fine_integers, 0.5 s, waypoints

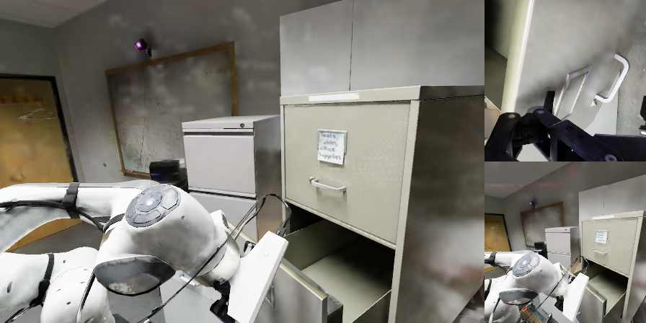R 199 -338 361, 58 -6 -81, -81 10 -58, 87. Camera -171 -572 756, 81 54 -23, 55 -83 -5
19904,-33779,36073,-17622,19832,-6329,8718

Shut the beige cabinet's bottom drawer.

29083,-37213,35700,-15696,20731,-8105,8760
